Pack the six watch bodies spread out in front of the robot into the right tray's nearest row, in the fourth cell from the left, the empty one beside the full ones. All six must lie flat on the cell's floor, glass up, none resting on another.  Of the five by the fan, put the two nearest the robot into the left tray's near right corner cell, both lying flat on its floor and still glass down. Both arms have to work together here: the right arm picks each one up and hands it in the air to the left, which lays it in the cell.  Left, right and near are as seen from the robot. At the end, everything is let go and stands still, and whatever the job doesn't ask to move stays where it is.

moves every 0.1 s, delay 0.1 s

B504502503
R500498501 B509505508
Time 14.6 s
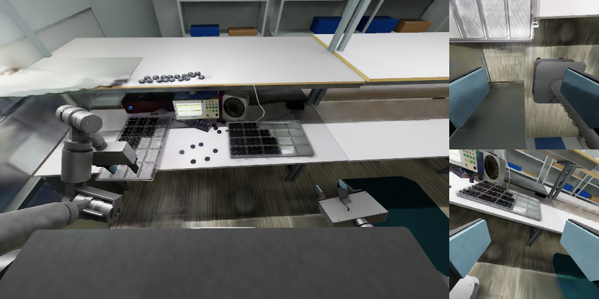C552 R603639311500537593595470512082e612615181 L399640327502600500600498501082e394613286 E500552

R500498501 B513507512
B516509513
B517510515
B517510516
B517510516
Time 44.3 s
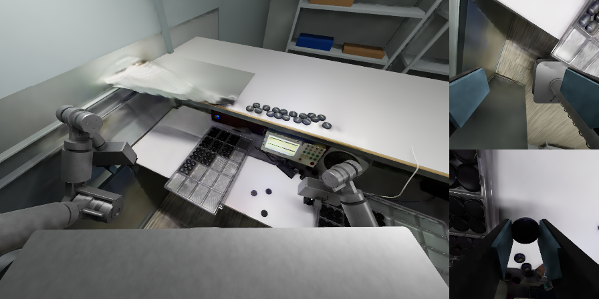C553 R595678302500600501405500532028e603638248 L394646326502600500600498501082e390619284 E500552

R558498464500503499500e524502465
R557498464500503499500e520500465
R555498464500503500500
R556498464500503500500
R557498463500503500500
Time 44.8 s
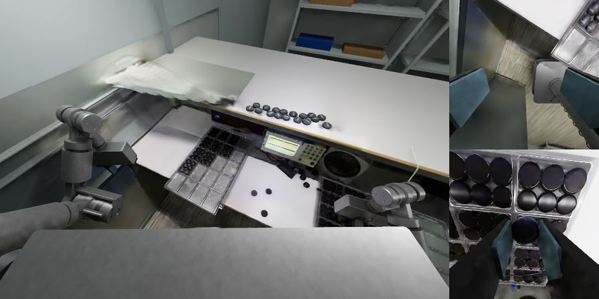C553 R625677283500600499407500536028e618637230 L394646326502600500600498501082e390619284 E500552

R557497463500503499500
R557497464500503499500e518489471
R557498464499503500500e516489475
R554498465500503500500
R554497465500503499500
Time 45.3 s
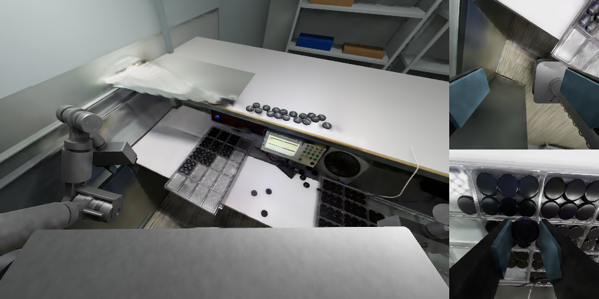C553 R655676264500600500408500540028e630630214 L394646326502600500600498501082e390619284 E500552

R553498465499503500500
R544502471
R534505478500502500500
R519516487
R508524494
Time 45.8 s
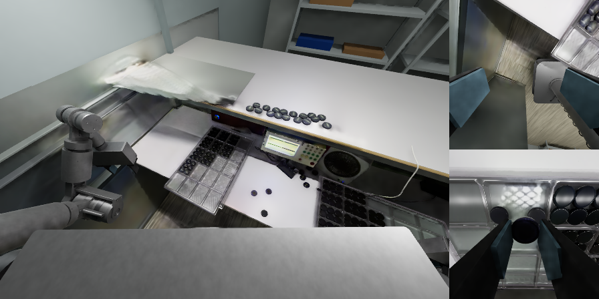C553 R678678250500600500410500544028e638623205 L394646326502600500600498501082e390619284 E500552

R500521498
R499515499e493506504
R500508500
R499502501
hold
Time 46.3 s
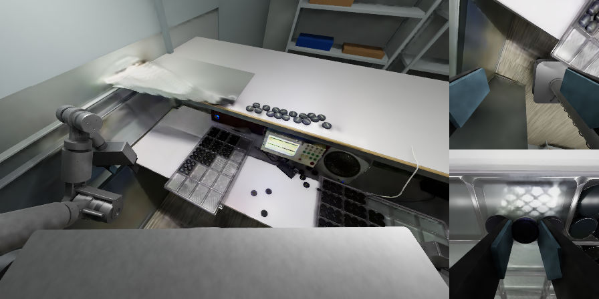C553 R679686248500600499410500544028e636625205 L394646326502600500600498501082e390619284 E500552

hold
R501501501
R502503501
R502502501500500500514
R500500500500500500508
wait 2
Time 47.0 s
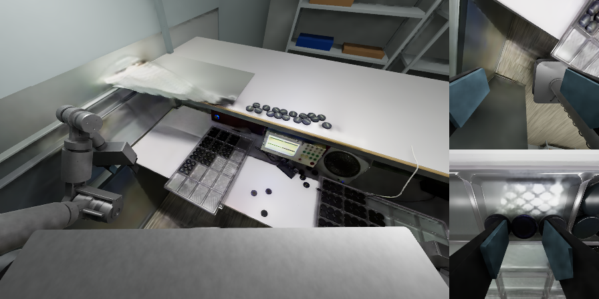C553 R679686248499600499410500544037e636625205 L394646326502600500600498501082e390619284 E500552

hold
hold
hold
R500493500500500500506
R499485501500500500506
R490480504
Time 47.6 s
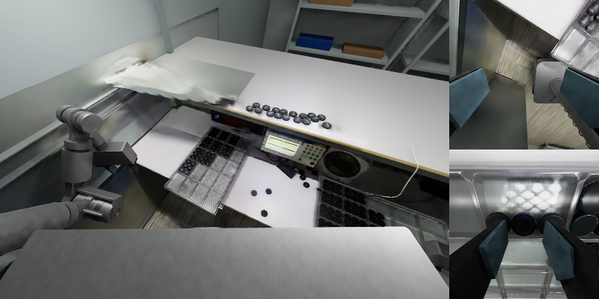C553 R679684249500600500410500544041e636625205 L394646326502600500600498501082e390619284 E500552

R482477507500499499500
R467486512500497499500
R454495516500496500500
R442500520500495501500
R439501522501495500500
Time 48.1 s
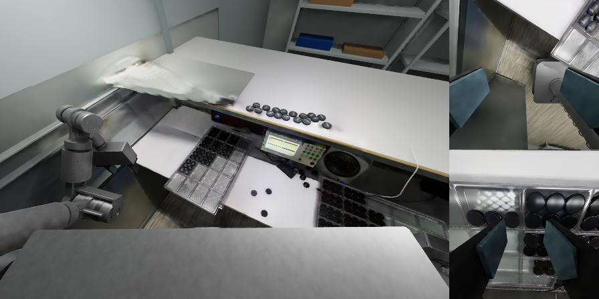C553 R663677254501600499409501541042e630628207 L394646326502600500600498501082e390619284 E500552

R436501522501495500500
R437501522500495501500e463520521
R437500523500495501500e460519525
R435500524501495501500
R435500523501495501500
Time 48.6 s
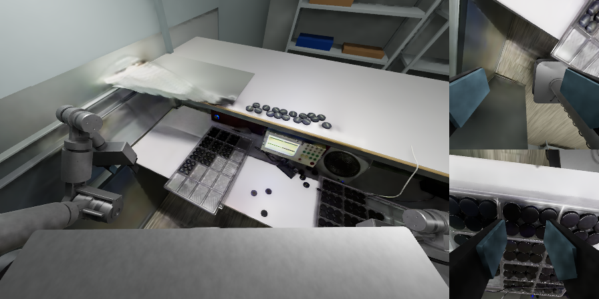C553 R630677266501600499405501533042e612637216 L394646326502600500600498501082e390619284 E500552

R436500522500495500500
R436500522500495500500
R436500522500495501500e452504521
R436500522500495501500e451501520
R434500523501495501500
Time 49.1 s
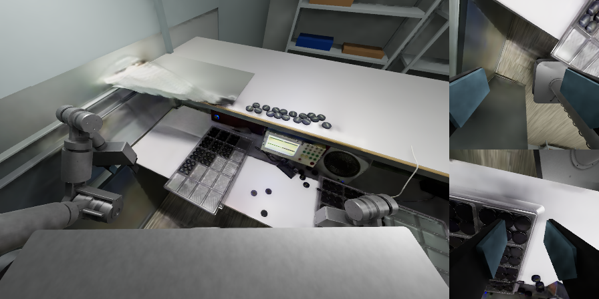C553 R596677277501600500403501525042e591641227 L394646326502600500600498501082e390619284 E500552

R437500522501495501500
R436499521500495501500
R436499521500495500500
R438500521500495500500e475491522
R443501519500495500500e482492522
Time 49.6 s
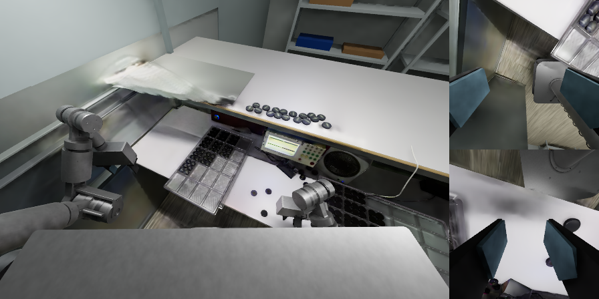C553 R562678288501600499401501516042e572638236 L394646326502600500600498501082e390619284 E500552

R453501517500496500500
R466511512
R478520508
R491521502e513503504
R498517500e520505505
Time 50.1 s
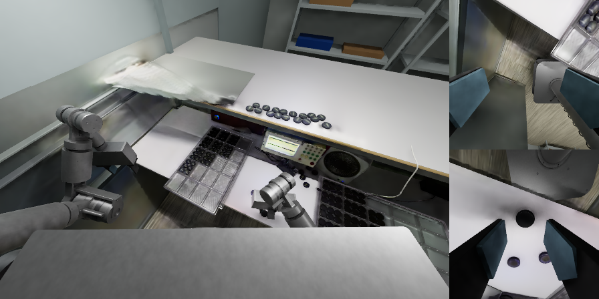C553 R543683296500600500401500511042e565635243 L394646326502600500600498501082e390619284 E500552

R503510501
R501503500
hold
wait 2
R500504501
R502509502
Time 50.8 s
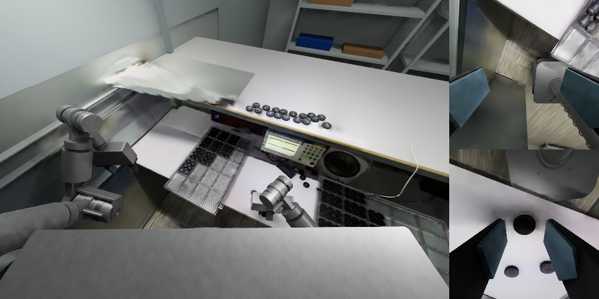C553 R543687296501600500401501511042e571636244 L394646326502600500600498501082e390619284 E500552

R502512501
R501513500e519503506
R500509499e521503509
R503505500
R501502500500499500480
